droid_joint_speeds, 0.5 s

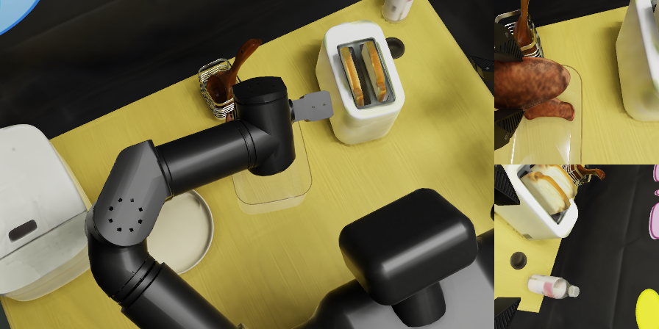R joints 12 -33 -53 -146 6 82 86, 373 -435 266, 74 34 -58, 41 -91 -1, 108. L joints 64 158 72 -117 61 67 -23, 436 5 168, 33 -9 -94, -90 25 -35, 58. Camera 27 241 1360, 28 -14 -95, -45 -89 0

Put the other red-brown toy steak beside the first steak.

[0.00, 0.00, 0.00, 0.00, 0.00, 0.00, 0.00, 0.00, 0.11, 0.02, -0.03, 0.01, -0.02, 0.00, 0.10, 0.52]
